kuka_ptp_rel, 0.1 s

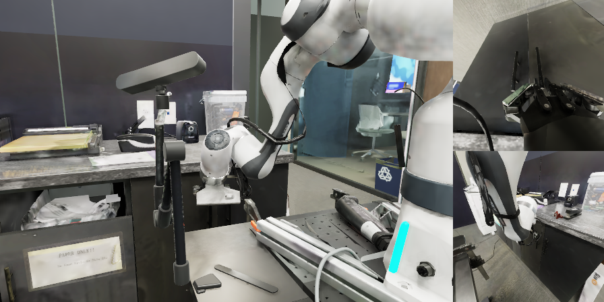R joints -12 69 25 -87 -128 151 120, 720 135 -144, 63 -10 -77, 16 99 0, 24. Camera -247 384 246, 93 -30 -20, -30 -95 0

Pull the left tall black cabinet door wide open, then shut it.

PTP_REL {A1 -0.01, A2 0.01, A3 -0.02, A4 0.05, A5 -0.17, A6 0.21, A7 0.25}
GRIP(0.3)
